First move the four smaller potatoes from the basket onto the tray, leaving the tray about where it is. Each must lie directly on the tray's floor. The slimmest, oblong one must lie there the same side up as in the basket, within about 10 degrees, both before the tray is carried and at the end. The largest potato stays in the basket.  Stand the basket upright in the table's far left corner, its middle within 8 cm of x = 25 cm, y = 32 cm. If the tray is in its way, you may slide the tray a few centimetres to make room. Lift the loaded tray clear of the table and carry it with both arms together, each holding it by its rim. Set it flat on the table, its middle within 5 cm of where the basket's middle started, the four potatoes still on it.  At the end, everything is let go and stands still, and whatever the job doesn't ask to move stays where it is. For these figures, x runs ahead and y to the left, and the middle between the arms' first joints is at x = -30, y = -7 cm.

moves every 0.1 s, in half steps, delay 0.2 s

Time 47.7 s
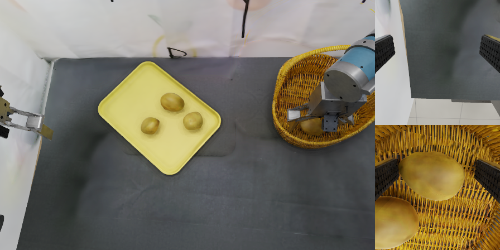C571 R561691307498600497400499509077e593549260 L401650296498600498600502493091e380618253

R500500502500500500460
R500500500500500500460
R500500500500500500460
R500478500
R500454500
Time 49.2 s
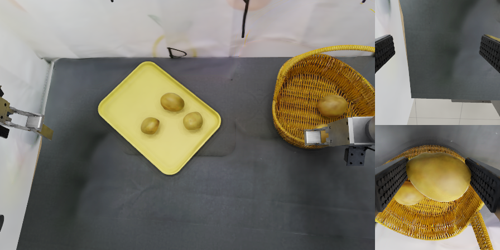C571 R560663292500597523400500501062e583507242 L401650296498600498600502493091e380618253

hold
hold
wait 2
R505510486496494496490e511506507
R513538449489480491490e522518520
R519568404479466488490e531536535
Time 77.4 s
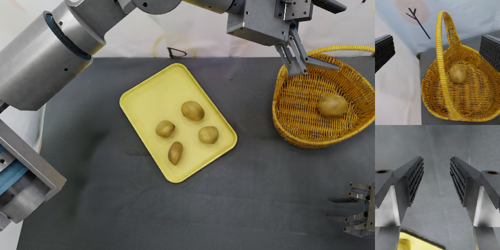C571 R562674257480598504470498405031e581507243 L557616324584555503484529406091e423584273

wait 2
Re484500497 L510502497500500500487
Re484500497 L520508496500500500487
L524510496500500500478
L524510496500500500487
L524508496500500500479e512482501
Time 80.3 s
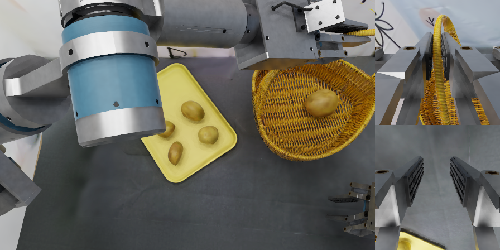C571 R562673257480598504470498405031e579507243 L551592311577556530517528405009e418584275

L438432457504468500492e551490489
L440436457502468500492
L440438457502468500492
L453450464502476502492
L465462473502484502492e545474488
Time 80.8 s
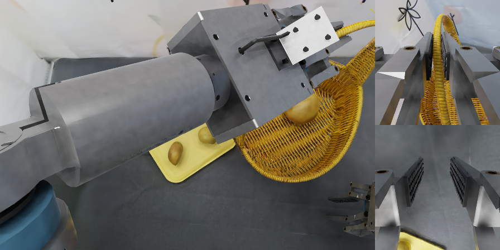C571 R562673257480598504470498405031e579507243 L535575300564556553545529415009e426579274

L483480487502492500492e527494490
L497494494
hold
hold
hold
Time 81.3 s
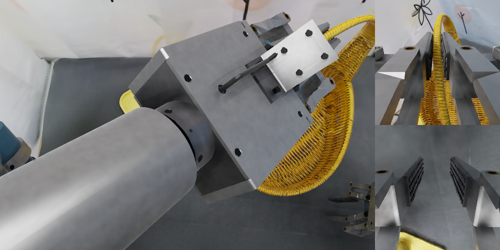C571 R562673257480598504470498405031e579507243 L529569295558555560553530421009e433574272

Re484500497 L485504517498494500492e496504500
Re484500497 L447522557496476498492e482522504
L391546602494456497492e462546505
L333570631492438497492e444566503
L283590636492422497492e432578498
L241604618492412499492e421586491
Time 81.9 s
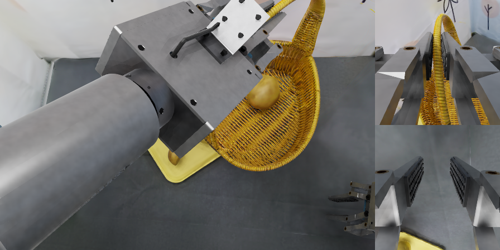C571 R563673257481598504471498404031e577507243 L513575310544556570571526434009e427580273

L214610582494408499492e414590482
L206606536498408500492e411588472
L218594493500412502492e415580465
L248578462502422504492e422568463
L294558446505434506492e433554464
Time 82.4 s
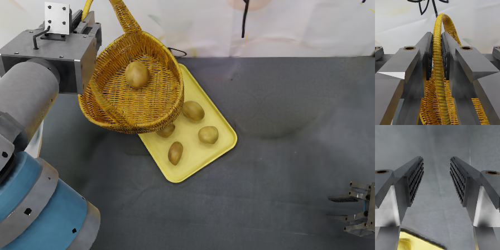C571 R562673257480598504470498405031e577507243 L442601331481559578597523506009e407602269

L351540445505450506492e449538470
L414520462504470504492e470520483
L469508485502490500492e487508493
L494502497
hold
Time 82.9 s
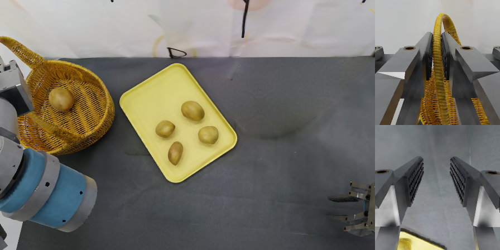C571 R562673257480598504470498405031e577507243 L402612320446555563584526549009e394613262

hold
hold
Re486500497 L500510500498498504492
Re486500497 L500522500497500506492
L500526500497500508492
L500528500497500508492e517538468
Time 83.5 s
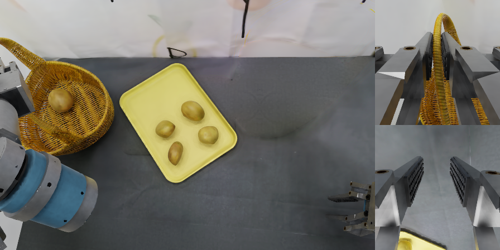C571 R562673257480598504470498405031e576507242 L402614320445555563583527549009e393614261

L500528500e521546460
L500532498
L500522500
L500512500
L500508500e522528472
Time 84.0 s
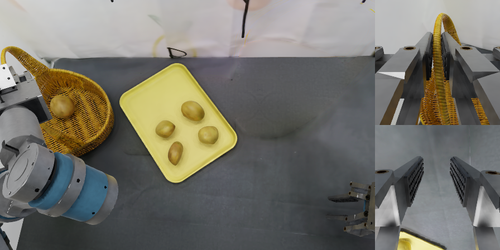C571 R562673257481598504470498405031e575507242 L402621319443554562582531548009e395621254

L500504500500500500528e522526474
L500504498502498498528
L500500500502500500523
L500500500500500500506
hold
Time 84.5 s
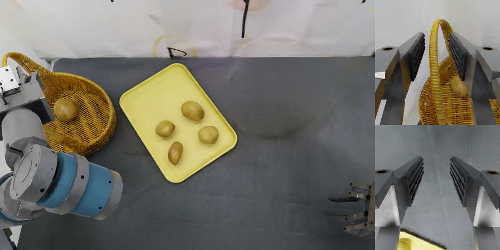C571 R562673257480598504470498405031e575507242 L402622320443554562582530548031e398624251

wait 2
L517478492502498498500
L537456483506498495500
L552442499517494488500e575490505
L556438519524490482500e586494496
L551450530524490482500
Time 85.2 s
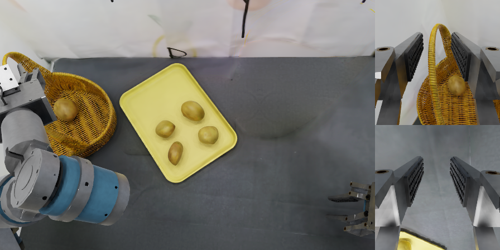C571 R562673257480598504470498405031e575507242 L406616318444553564582526551033e403622253

L545460532521492484500
L524478518511496491500
L507492505
hold
Le505504493
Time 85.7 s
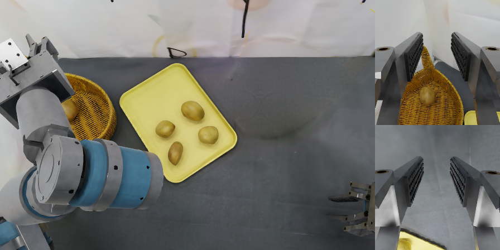C571 R562673257480598504470498405031e575507242 L417606324446548569581507559033e417620254

Le505504493
hold
hold
hold
Re486500497 L508522503498502496500e499512488
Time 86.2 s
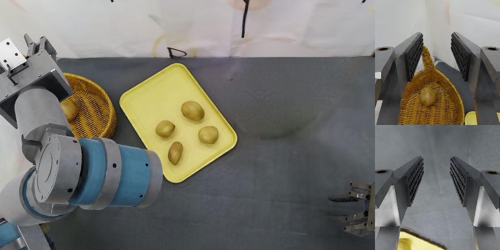C571 R562673257480598504470498405031e575507242 L416605324445548568580507559033e417621252

Re486500497 L531580509493510487500e487536463
L559650505485520471500e473566428
L587708480478524456500e462584395
L607736442471520444500e457584373
L616732405466514439500e456572363
L612698384466506439500e458556367
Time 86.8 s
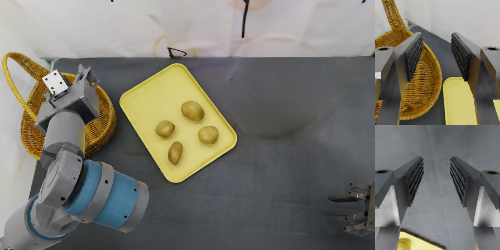C571 R562673257481598504470498405031e573507242 L432640323470568568587490548033e412633237

L590646387471500450500e466536389
L555584421481500470500e478518430
L521532466491500489500e492506473
L503506494
hold
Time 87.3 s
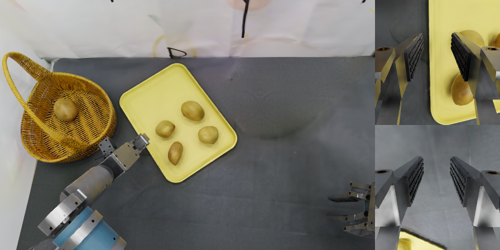C571 R562673257480598504470498405031e573507242 L454678299506587550579466550033e403645210

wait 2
R493504513502502500500e488504501
R470510545506508503500e491514509
R441518582509516507500e502526520
R415522610509524513500e509540529
R395524626508530517500e509550535
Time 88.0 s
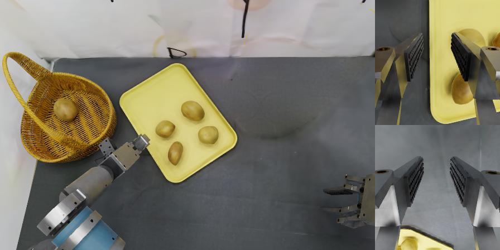C571 R559675264480598508466501406031e572510244 L454678299506587549579466551033e403645210

R381520633506538522500e511558537
R377514633504542526500e511564535
R381508623499546528500e513566533
R389502608493544529500e513566529
R404496593490542527500e512560523
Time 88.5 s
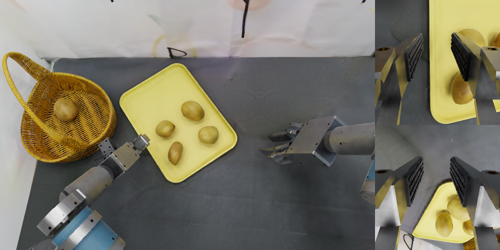C571 R529679298467591523438497422031e574523252 L454678299506587549579466551033e403645210

R424494575490538525500e506550518
R445496553494524519500e505540512
R469498531493516513500e503524508
R489500509496506504500e500510502
hold
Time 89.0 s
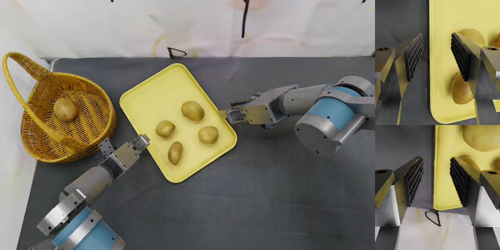C571 R509678319456585529420477445031e576536257 L454678299506587549579466551033e403645210

hold
hold
hold
R496510500 L500510504
R490522501 L499518508
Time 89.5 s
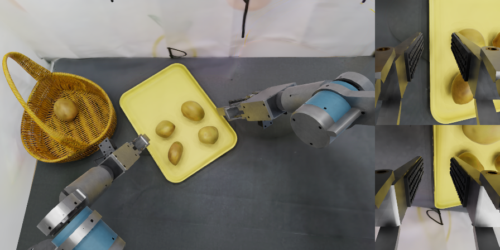C571 R508678319456585529419476447031e576538257 L454678299506587549579466551033e403645210

R488528499500500500495 L499522508500500500492
R490526497500500500495 L499522508500500500492
R490526499 L499524508500500500494
R490528501 L501526508
R492526503500500500492 L501526508500500500492
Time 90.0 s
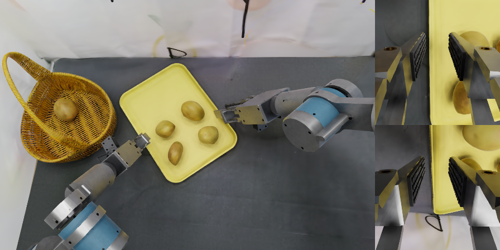C571 R506683319455585529419475447027e574542258 L454683301506587550579465551027e402645210

R494524503500500500492 L501524508500500500492
R496518502500500500495 L500518504500500500495
R496512500 L500510502
R498506500500500500481 L500504502500500500480
R500502500500500500481 L500502502500500500480
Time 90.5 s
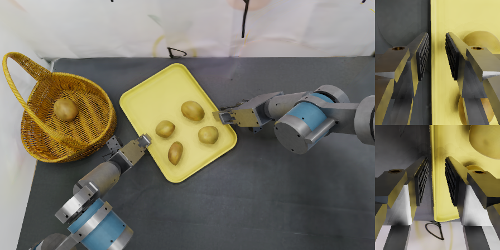C571 R504689320455585529419475448019e572547259 L454688303506586550579465551020e400645208

R500500500500500500491 L500500500500500500491
R500500500500500500493 L500500500500500500494
R500500500500500500493 L500500500500500500494
R500500500500500500493 L500500500500500500494
R506490499 L506490501
R514478499 L514478501500502500494
R528472498500504500493 L526472504502504500494
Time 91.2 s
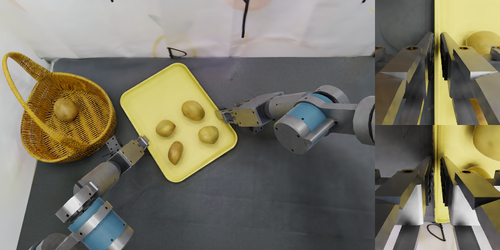C571 R505690320456585529418475448008e573547259 L454689303505587549579466551007e400645209

R538468499 L537470505502504500494
R546464498500506500493 L545464506500506500494
R552460497500508500493 L549458508500508500494
R554458499502508500493 L551458509500508500494
R554458497502508500493 L551460509500508500494e526484546
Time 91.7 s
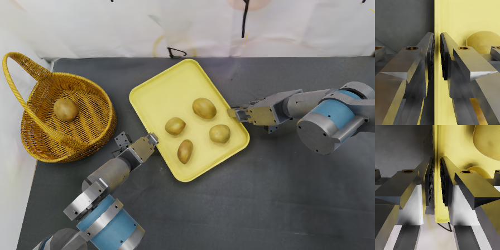C571 R514682319457585530416475451008e577539258 L462682303507587549581466548007e407644214

R530474499 L531474505e509490531
R508492501 L508490503
hold
hold
hold
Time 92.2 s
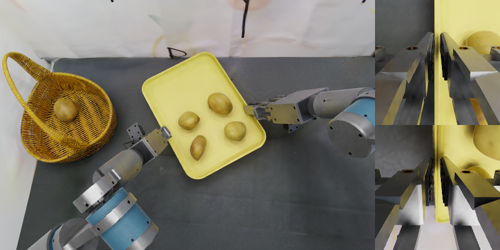C571 R523676318459585532414476455008e582531256 L470676304509587548583466545007e412641221

hold
R510498499 L510498503500502500494
R522496498500504500493 L520498504500504500494
R528496498 L525496506500504498494
R528496496500504500493 L524494504500504498494
R526496496500506500493 L527494506502506500494e500492522
R526496496 L527496506502506500494e498492524
R528498496500506500493 L527496506500506500494
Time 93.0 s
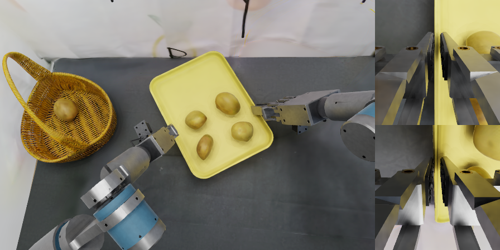C571 R528675317460585534413476457008e584529255 L475675305511587548584466542007e414640223

R528500496500506500493 L525498506500506500494
R526500496500506500493 L525500506
R528502496 L525502506500506500494
R528502496500506500493 L527500506500506500494e502492520
R528502496500506500493 L527500506500506500494e500490522
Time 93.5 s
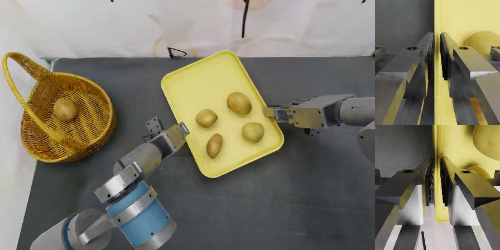C571 R535675316461585536411476462008e586527255 L481675306513587548586466538007e415638227

R526500496500506500493 L527500506500506500494
R528502494500506500493 L525500508500506500494
R528500496500506500493 L527500508500506500494
R528502494500506500493 L527500506500506500494
R526502494500506500493 L527500506500508500494
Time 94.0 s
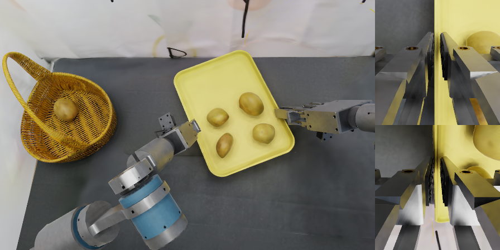C571 R542676314463585538409476467008e588526254 L488675308516587547588466533007e417636231

R526502494500506500493 L525500508502508500494e498492518
R528500494500508500493 L527500508502508500494e498490518
R528502494500508500493 L527500508500506500494
R526502494500508500493e516498499 L527500506500506498494
R526500494500506500493 L527500506500508498494
